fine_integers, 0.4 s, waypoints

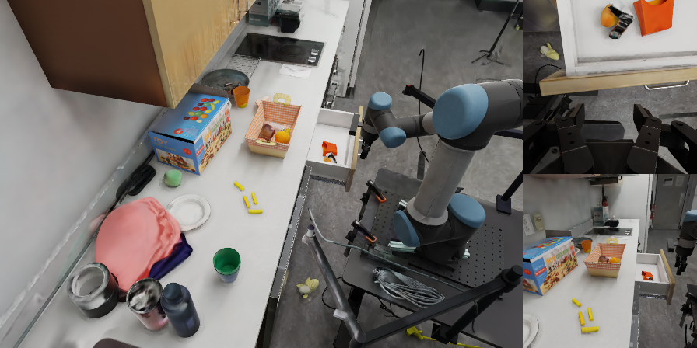R 401 -216 198, 6 -17 -98, 28 -94 18, 56. Camera 141 890 1188, 39 -55 -73, -81 -58 0
40142,-21622,19768,29290,4198,472,5606

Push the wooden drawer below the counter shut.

39489,-21585,19856,29106,5077,395,5594
